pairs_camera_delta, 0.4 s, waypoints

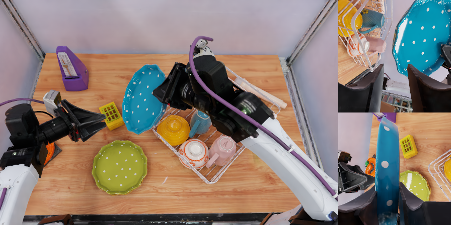R -20 -53 633, -55 -37 75, 74 18 64, 24. L -198 21 698, 75 -42 51, 19 -61 -77, 35. Camera 891, 2 -47 -88

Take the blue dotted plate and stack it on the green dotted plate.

R: position x=+2 y=-2 z=-5 rotation rx=+0.7 ry=-0.2 rz=+0.1 grip=-24 | L: position x=+0 y=+0 z=+1 rotation rx=-0.1 ry=-0.2 rz=-0.2 grip=+1
